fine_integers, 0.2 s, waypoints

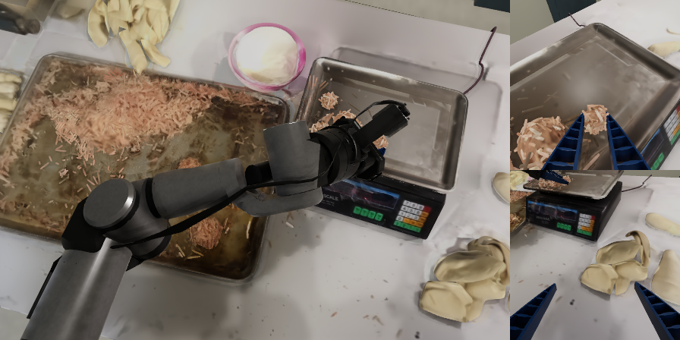R 239 -408 142, 74 33 -58, 37 -93 -5, 101. L 553 -167 133, 58 -55 -60, -69 -72 -1, 26. Camera 204 -11 820, 32 8 -94, 25 -97 0
23858,-40824,14190,-25753,-4603,-13009,10100,55322,-16743,13289,23697,-9567,11839,2606

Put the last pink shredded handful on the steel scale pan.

23858,-40824,14191,-25753,-4603,-13010,10100,55217,-16948,12899,23648,-9590,11828,2386
